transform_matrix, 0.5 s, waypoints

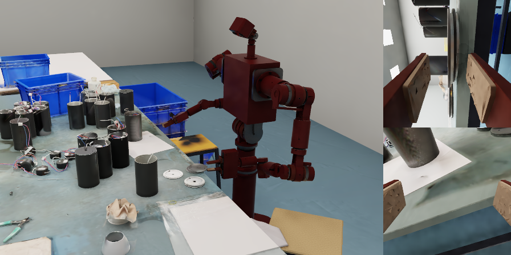R 337 -419 41, 93 0 -38, -13 -94 -31, 74. L 278 148 11, 100 -8 0, 0 0 -100, 29. Camera 948 1740 843, -32 -88 -34, -94 34 0
right matrix: 0.355 -0.128 0.926 0.337 -0.333 -0.943 -0.002 -0.419 0.873 -0.308 -0.377 0.041; gripper: 0.074
left matrix: -0.079 -0.002 0.997 0.278 -0.997 0.002 -0.079 0.148 -0.002 -1.000 -0.003 0.011; gripper: 0.029

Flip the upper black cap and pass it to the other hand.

right matrix: 0.357 -0.128 0.925 0.337 -0.334 -0.943 -0.002 -0.419 0.873 -0.308 -0.379 0.041
left matrix: -0.073 -0.004 0.997 0.283 -0.997 0.003 -0.073 0.148 -0.002 -1.000 -0.004 0.010; gripper: 0.028
